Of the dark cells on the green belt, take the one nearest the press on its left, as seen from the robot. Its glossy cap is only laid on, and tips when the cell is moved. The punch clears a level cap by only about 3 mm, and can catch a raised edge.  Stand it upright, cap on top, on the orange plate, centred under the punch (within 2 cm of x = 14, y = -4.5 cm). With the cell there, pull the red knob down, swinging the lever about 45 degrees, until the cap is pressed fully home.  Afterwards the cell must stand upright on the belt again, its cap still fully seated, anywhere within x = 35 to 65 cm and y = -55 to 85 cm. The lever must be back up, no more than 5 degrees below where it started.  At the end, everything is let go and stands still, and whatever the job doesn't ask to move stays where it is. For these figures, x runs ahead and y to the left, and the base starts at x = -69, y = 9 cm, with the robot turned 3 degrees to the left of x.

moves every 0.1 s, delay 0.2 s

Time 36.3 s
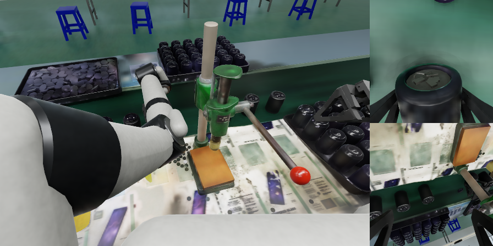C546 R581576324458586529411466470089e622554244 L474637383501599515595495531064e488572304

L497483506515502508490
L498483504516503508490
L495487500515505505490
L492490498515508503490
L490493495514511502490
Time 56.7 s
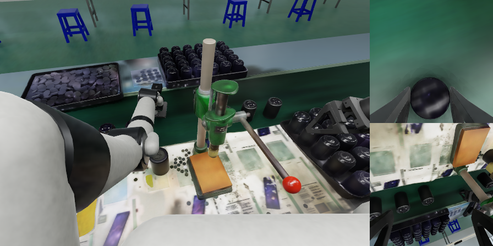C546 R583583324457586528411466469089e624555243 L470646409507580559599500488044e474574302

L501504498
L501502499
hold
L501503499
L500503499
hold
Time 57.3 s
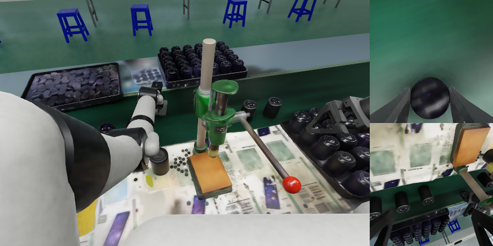C546 R583583325457586528411466469089e624555243 L470645410507580560599500488044e474574302

hold
L500496500
L500492499
L499482497502501500500
L498476494503501500500
L497469488504501499500
L497467482504501498500
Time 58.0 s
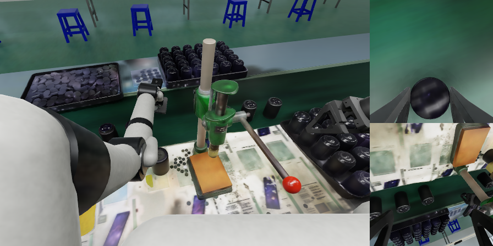C546 R583583325457586528411466469089e624555243 L471639409507579561599501487044e472579298

L497469473507505498500
L497475466509508498500
L494488463507508498500
L494494466505507498500
L498497476504505498500
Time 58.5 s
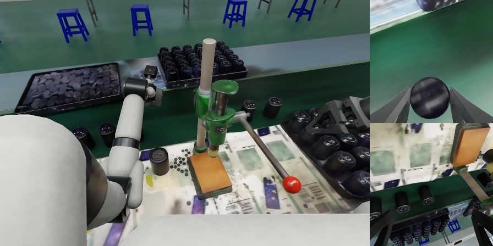C546 R583583325457586528411466469089e624555243 L469619400513568572598501481044e464593284

L499496486503503499500
L499499494
L499499498
hold
hold
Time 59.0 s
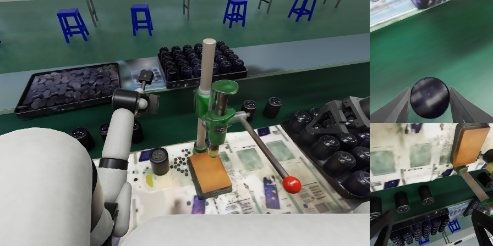C546 R583583325457586528411466469089e624555243 L468617391518565574597501476044e459599275

hold
B495499500
B490499500
B486499500
B482499500
B481499500
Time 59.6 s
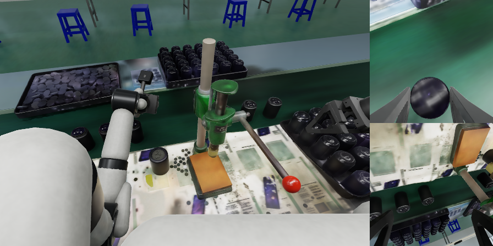C546 R583583324457586528411466469089e624555242 L468617390519565574597500475044e459599274

B480499500
B480499500
B480499500
B480499500
B480499500
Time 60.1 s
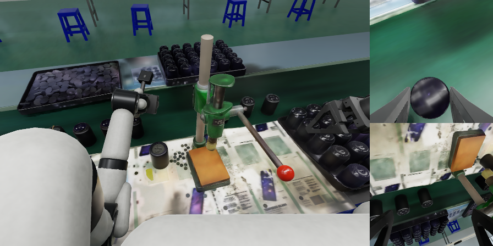C546 R579583325458586529411466469089e620555242 L466617392519565574597500475044e455599275

B480499500
B480500500
B480500500
B481500500
B481499500
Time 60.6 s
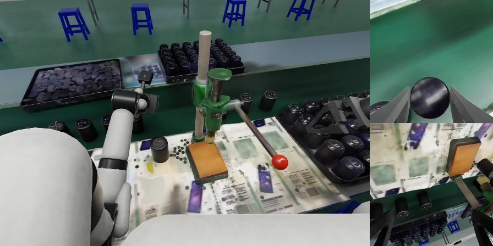C546 R582584328458586528411466469089e623557246 L468619395519565574597500475044e458600278

B481499500
B480499500
B480499500
B480499500
B480499500
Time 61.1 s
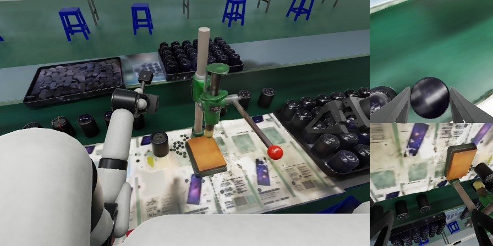C546 R581584323458586529411466470089e621557241 L467619391520565573597500474044e456600275

B480499500
B480500500
B480500500
B481500500
B481499500
